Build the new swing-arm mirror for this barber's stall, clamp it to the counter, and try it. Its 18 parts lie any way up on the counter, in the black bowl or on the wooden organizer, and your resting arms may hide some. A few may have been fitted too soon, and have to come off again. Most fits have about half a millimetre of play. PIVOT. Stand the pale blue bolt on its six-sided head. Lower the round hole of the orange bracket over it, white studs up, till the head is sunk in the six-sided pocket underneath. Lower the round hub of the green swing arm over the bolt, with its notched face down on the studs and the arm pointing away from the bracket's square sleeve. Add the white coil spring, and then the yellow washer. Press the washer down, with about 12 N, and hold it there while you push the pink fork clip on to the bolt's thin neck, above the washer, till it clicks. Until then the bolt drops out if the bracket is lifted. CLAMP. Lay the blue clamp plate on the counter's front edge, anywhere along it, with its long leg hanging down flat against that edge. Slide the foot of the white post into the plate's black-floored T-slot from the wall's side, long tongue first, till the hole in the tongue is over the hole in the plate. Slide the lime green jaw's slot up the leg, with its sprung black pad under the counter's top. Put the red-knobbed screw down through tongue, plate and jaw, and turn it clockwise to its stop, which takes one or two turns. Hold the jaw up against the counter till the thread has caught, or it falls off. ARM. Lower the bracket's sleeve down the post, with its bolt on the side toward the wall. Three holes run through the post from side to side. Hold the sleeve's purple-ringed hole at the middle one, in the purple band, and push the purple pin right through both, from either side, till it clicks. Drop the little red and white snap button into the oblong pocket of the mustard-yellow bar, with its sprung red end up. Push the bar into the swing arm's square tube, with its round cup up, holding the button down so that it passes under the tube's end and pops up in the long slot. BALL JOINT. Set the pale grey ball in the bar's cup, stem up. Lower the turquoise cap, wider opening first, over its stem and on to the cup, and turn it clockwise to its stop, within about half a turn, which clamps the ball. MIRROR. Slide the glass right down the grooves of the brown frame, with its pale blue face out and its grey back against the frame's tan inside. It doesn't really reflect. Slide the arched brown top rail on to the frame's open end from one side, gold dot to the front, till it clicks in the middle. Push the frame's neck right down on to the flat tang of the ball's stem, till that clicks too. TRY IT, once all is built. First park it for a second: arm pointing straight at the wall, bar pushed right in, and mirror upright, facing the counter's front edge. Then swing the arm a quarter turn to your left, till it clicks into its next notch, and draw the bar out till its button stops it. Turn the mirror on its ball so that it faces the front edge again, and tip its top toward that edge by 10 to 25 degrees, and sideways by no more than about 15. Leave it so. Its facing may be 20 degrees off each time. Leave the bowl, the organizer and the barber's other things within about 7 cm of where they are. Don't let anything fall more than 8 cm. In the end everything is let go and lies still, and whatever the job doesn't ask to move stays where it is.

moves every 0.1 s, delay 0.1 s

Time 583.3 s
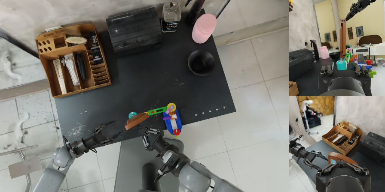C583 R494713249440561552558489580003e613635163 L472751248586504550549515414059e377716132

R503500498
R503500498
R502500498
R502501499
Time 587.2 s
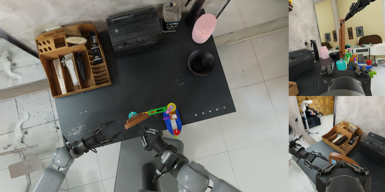C583 R493712250440561552559489580003e611635163 L472751248586504550549515414059e377716132

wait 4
R500500499
R501501498
R501501497
R502501496
R503500497
R503500497
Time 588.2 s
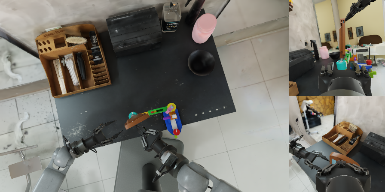C583 R493713249440561552558489580003e611635163 L472751248586504550549515414059e377716132

R502500498
R502500498
R502500499
R502501499
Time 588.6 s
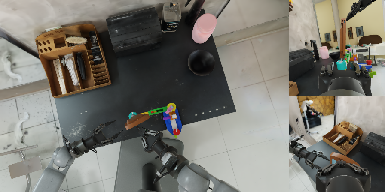C583 R493713248440561552558489580003e612635163 L472751248586504550549515414059e377716132

R502501499
R502501499
R502500499
R502500499
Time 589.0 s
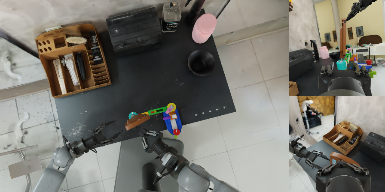C583 R493713248440561552558489580003e612635162 L472751248586504550549515414059e377716132

R502500499
hold
hold
R501501499
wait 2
R501500499
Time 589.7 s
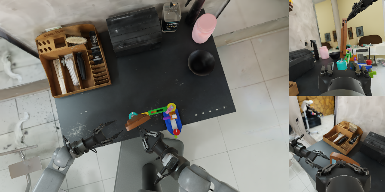C583 R494713247440561552559489580003e613635162 L472751248586504550549515414059e377716132

hold
hold
hold
R501501499
hold
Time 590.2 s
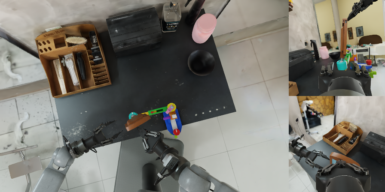C583 R494713247440561552559489580003e613635162 L472751248586504550549515414059e377716132

R501500499
hold
R500500499
R500500498
R501500498
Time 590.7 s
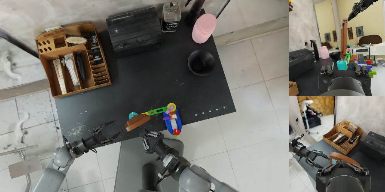C583 R494713247440561552559489580003e613635161 L472751248586504550549515414059e377716132

hold
hold
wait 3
R504501502
R509502504
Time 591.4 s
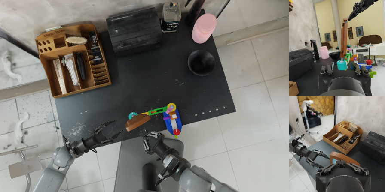C583 R495713247440561552559489580003e614636161 L472751248586504550549515414059e377716132

R513502507
R514503508
R509502506
R506500505
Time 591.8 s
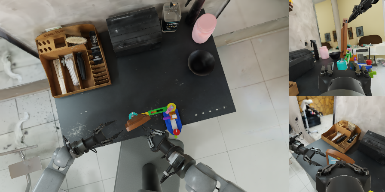C583 R500714249440561552559489580003e617637160 L472751248586504550549515414059e377716132

R505500505
R504500505
R501500504
R499499504
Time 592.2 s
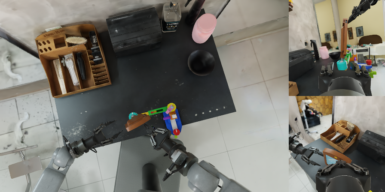C583 R501714250440561552559489580003e618638161 L472751248586504550549515414059e377716132

R498500505
R497500505
R496500505
R496499504
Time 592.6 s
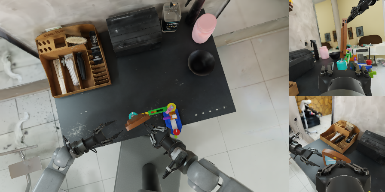C583 R501714252440561552559489580003e617638162 L472751248586504550549515414059e377716132

R496499504
R496499503
R497499502
R497499502
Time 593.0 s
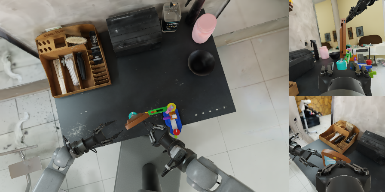C583 R500714253440561552559489580003e616638163 L472751248586504550549515414059e377716132

R497499502
R497499502
R497499501
R498499500
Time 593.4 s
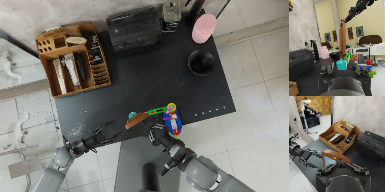C583 R500714254440561552559489580003e616638163 L472751248586504550549515414059e377716132

R498499500
R498499500
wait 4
R500500499
R501500498
R502501497
R502501497
R502500498
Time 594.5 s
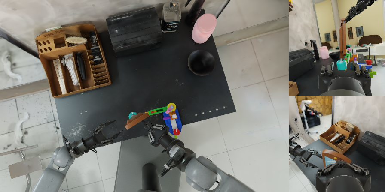C583 R499714253440561552558489580003e616638163 L472751248586504550549515414059e377716132

R503500498
R503501498
R503501498
R503501499
